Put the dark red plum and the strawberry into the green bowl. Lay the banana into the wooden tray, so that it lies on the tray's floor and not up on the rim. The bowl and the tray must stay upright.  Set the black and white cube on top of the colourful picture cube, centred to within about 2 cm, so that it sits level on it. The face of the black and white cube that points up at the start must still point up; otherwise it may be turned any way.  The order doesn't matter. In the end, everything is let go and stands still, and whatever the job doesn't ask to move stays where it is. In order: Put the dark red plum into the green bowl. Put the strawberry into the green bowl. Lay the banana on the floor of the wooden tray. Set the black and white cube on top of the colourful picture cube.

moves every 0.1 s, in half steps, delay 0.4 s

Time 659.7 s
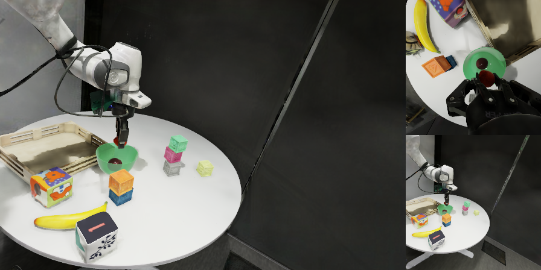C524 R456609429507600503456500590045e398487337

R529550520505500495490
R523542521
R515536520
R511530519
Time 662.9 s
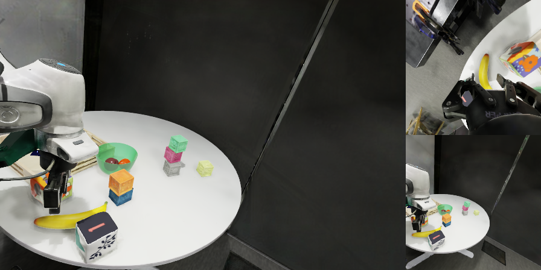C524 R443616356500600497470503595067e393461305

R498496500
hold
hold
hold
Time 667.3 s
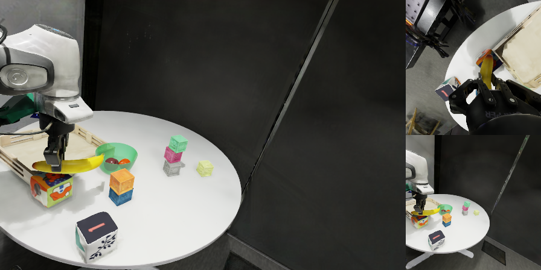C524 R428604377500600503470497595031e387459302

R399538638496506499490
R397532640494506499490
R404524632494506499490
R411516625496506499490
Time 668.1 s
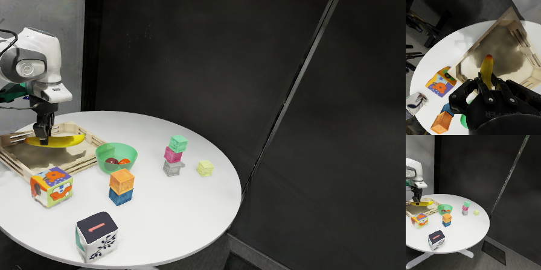C524 R396614416500600502469498595031e378472327

R497496506496506499490
R496496501496506499490
R498494498496506499490
R498494498496506499490
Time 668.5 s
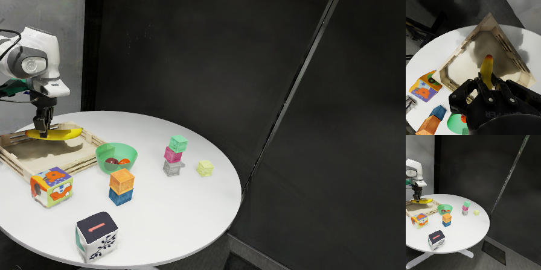C524 R389616426500600502469498595031e376478333

R498494498498506498490
R500496500
hold
hold
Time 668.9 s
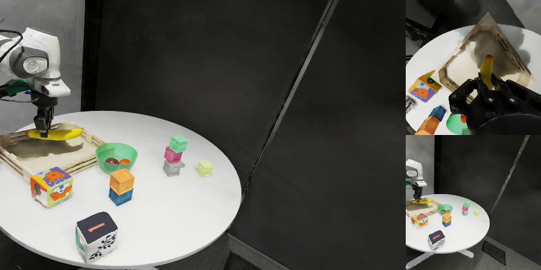C524 R389616427499600501470499595031e375478334

hold
hold
hold
hold
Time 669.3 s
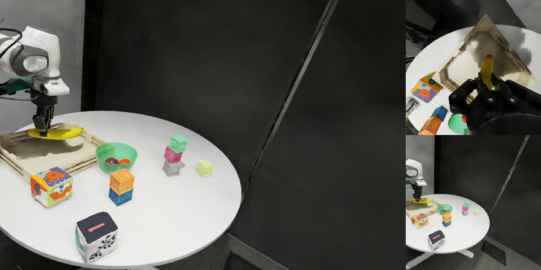C524 R388615427500600500472500596031e375478334

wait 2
R500516498
R502530498
R502566498
R504596501
R503598508
R500592512
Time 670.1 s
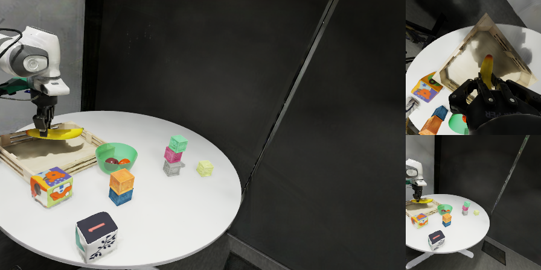C524 R388616426500600500472500596031e375479334

R498570516
R496552519505500505490
R496530519505500505490
R496516519507500505490
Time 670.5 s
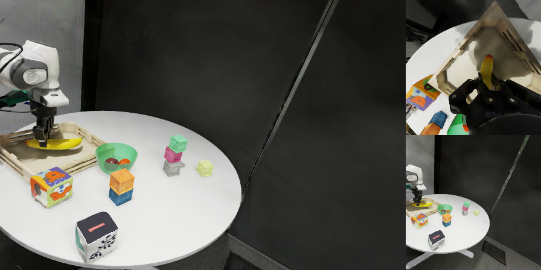C524 R389627424502600498472503596031e374483338

R496514515505500505520
R495514511505500505520
R495500511505500505520
R495484509505500505512
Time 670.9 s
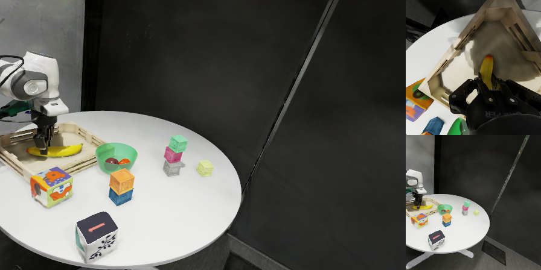C524 R390633425503600498472503596032e374488342

R504438501505500505500
R511398492505498505500
R544380452503494506512
R579378407501488504512
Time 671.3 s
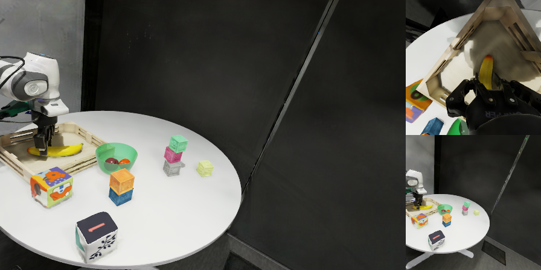C524 R390634425502600498472503596050e374488342

R607400365498480502531
R622424339496476503521
R625446328496470503525
R623460331498466502515
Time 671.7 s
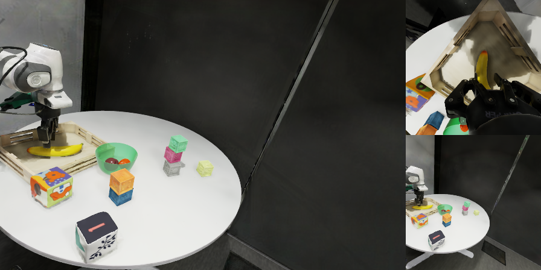C524 R393624427501600501472500596058e376483338

R620466337502464500506
R619468343504462499500
R617468348504462499500
R618468350504462499500
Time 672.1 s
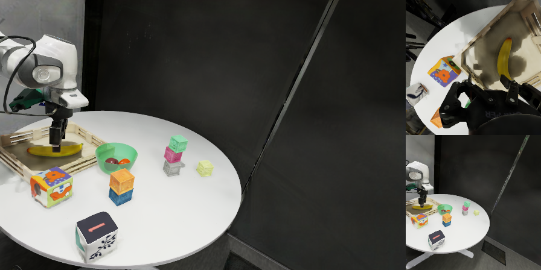C524 R412615409500600499463501593086e383472326

R618472353504462497500
R618476355506462497500
R619484357506464497500
R619490357504464497500
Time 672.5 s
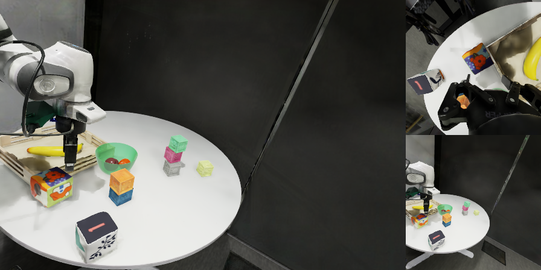C524 R432613388499600498449501586089e391466316

R610498369504470497500
R601504380504474497500
R573506412504480497500
R551506439504486497500
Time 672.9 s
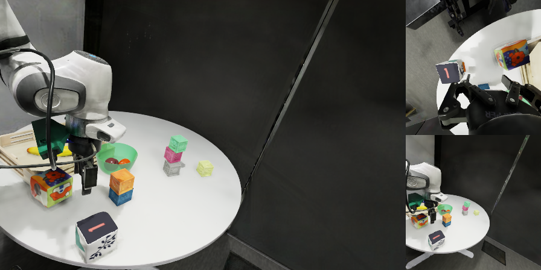C524 R452611367499600498436501577089e397463308

R524506471504490499500
R509506489504492499500
R502504500504494497500
R500502502504496497500
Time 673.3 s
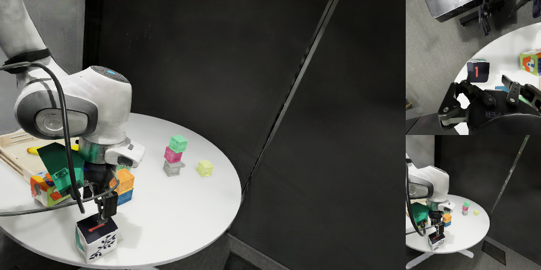C524 R467612351499600498429501570089e402463304

R500502502504496497500
hold
hold
hold
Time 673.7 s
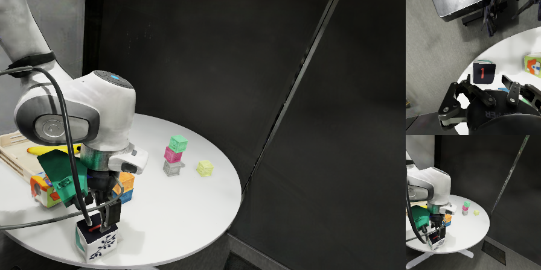C524 R470612347499600498427501568089e403463303

hold
hold
hold
hold
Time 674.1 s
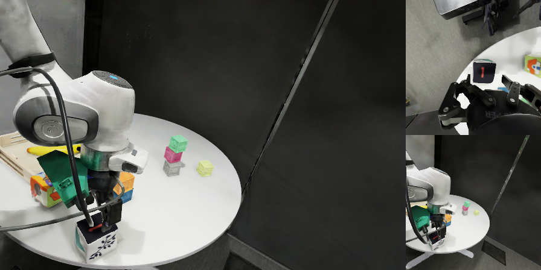C524 R470613347500600499426501567089e404464303

hold
hold
hold
R503508504
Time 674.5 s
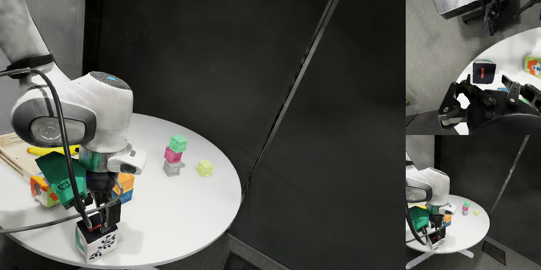C524 R470613347500600499425501567089e404464303

R505518505
R509536509
R513554508
R513560508
R515562508
R515558508
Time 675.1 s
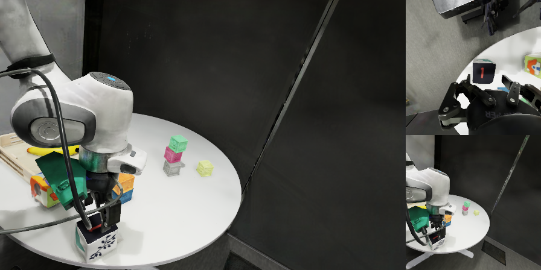C524 R470613347500600500425500567089e404464303

R515554508
R515548508
R513544508
R513534508500502500460
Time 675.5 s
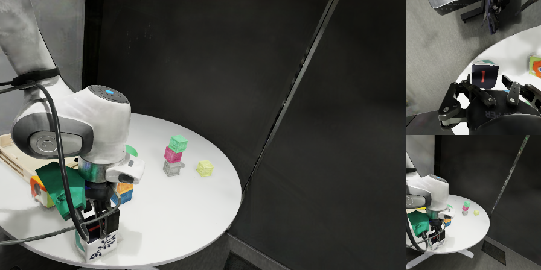C524 R470620347500600500426500567089e407467307

R511522509500502500460
R511514509500500500460
R511510507500500500460
R509508507500500500460
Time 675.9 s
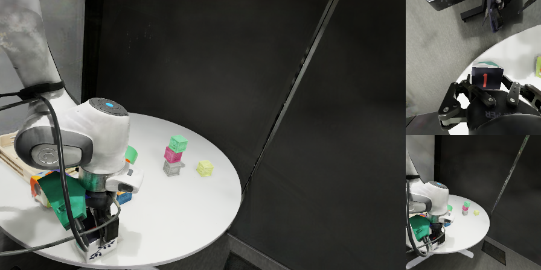C524 R470626347500600500426500567087e411470311

R509510505498500500460
R509508505498500500460
R506508503
R502508502
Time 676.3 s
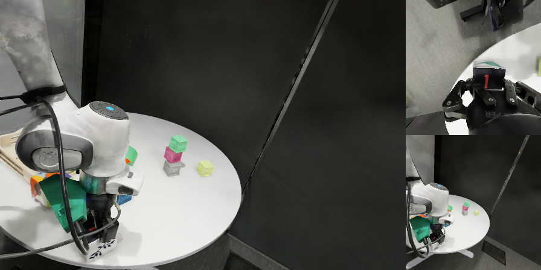C524 R471627348500600500426500567066e412471311

R500506498
R498504498
R496490497
R496478497
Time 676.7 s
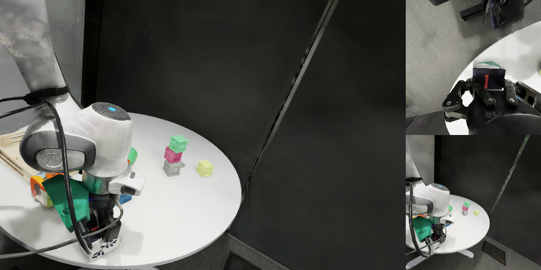C524 R472628349501600501426500567066e412472312

R487442506498498502490
R479406513
R453374540498482500490
R428352564500470500490
R409360574500464500490
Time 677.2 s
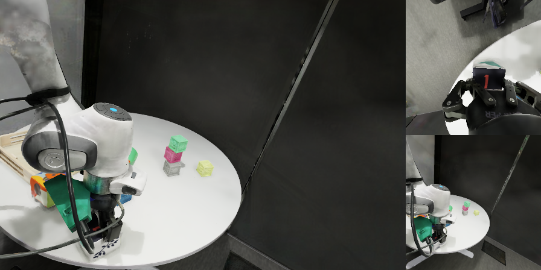C524 R473628349501600501426500567066e413472312

R398378572500464500490
R413416548498474500490
R431446525498482500490
R456470502496492501490
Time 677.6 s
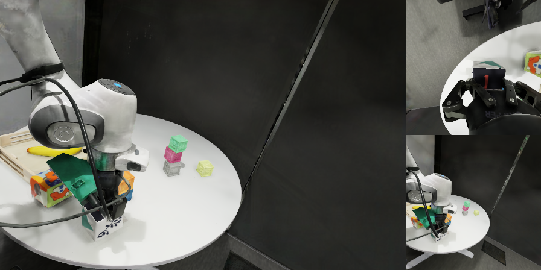C524 R469615357500600501419500559066e406467308

R472480486
R481482480
R485482480
R486482482
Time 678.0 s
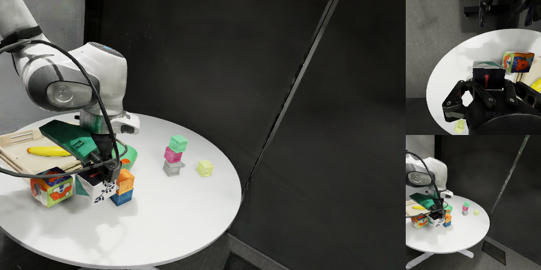C524 R459604368500600502412499547066e398462304

R486482482
R486482484
R488484487
R493488493
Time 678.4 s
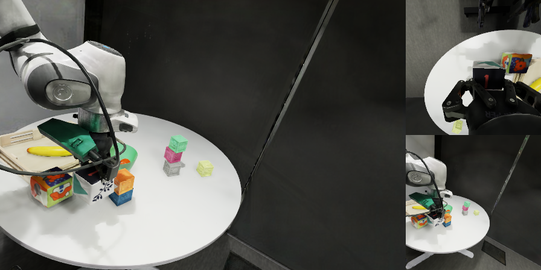C524 R458604369499600501411499545066e397462303

R497494496
hold
R502504502
R502506502
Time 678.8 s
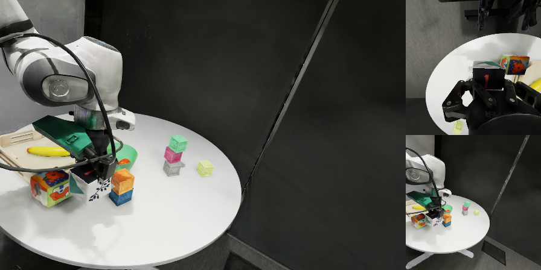C524 R456602367500600500411500546066e396461301

R503506504
R504504503
R504504503
R504504503
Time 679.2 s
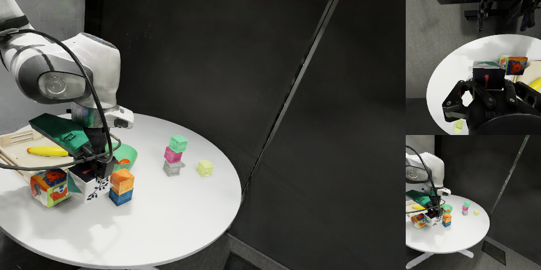C524 R455601366500600500411500546066e395460300

R504504503
R504504503
R504504503
R504504503
R504502503
R504500503
R503500504
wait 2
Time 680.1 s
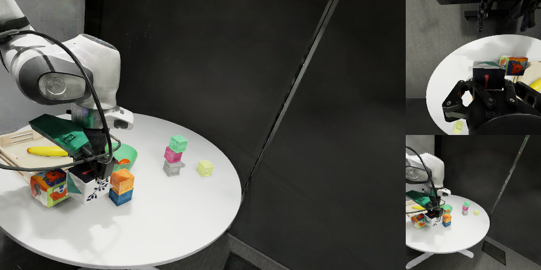C524 R455602366500600500411500546066e396460300

hold
hold
R487500506
R473500512
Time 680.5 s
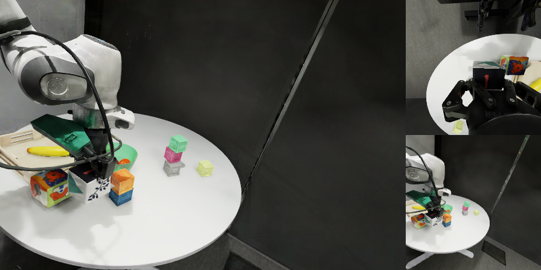C524 R456602366500600500411500546066e396460301

R435496529
R400492541500504500490
R362484552
R336476558502504500490
R347488548
R365504536
R417522513
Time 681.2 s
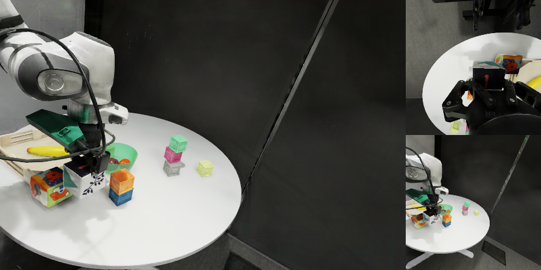C524 R448602372500600499411500547066e394460302

R459536497
R489542489
R500544488
R501532492
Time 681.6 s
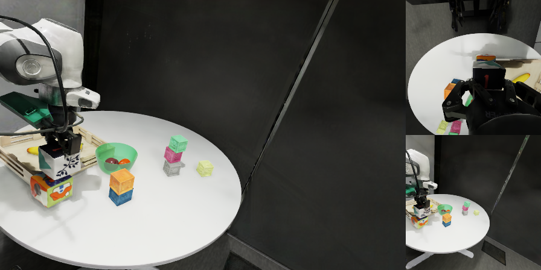C524 R426602382499600499412500547066e389459303

R501520494
R499508496502504500523
R499502496502504500523
R499500496502502500523
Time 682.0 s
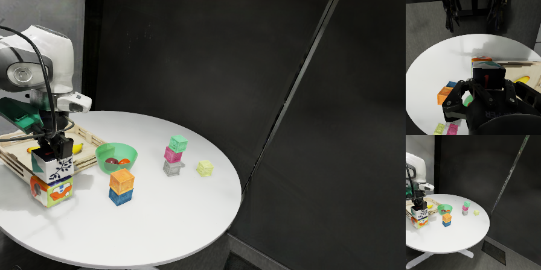C524 R423607381500600499412500547066e389460305

R499500496502502500515
R499500494502502500506
R497500494
R497500494
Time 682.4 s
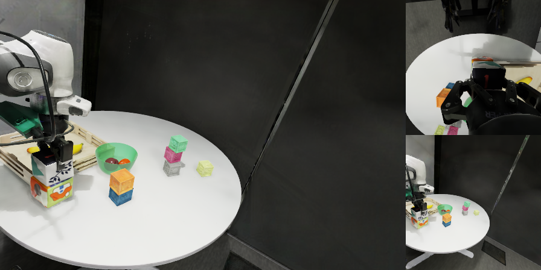C524 R423609381500600499412500548078e389461307

R497498496
R498496498
R498496498
R498496500
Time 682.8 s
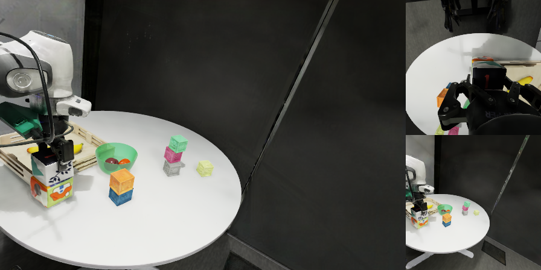C524 R423609381500600500413500549088e389461307

R498496500
R500478498
R500462498
R500422498
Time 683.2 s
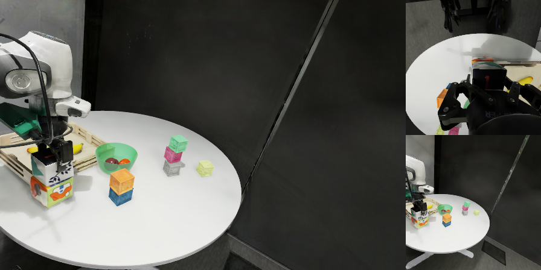C524 R423610381500600500413500549088e389461306

R497390494
R499388490
R501398490
R501434490
R503468490
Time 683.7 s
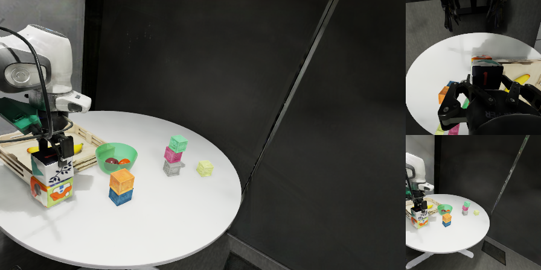C524 R423605382500600502413500549088e388460303

R503492492494498501500
R503502492492498501500
R503504492492498501500
R503504494494498501500
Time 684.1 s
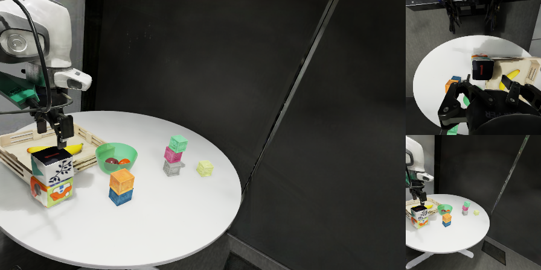C524 R422590382500600503413499549088e385456292

R504502497
R504500501
R504500503
R505500505
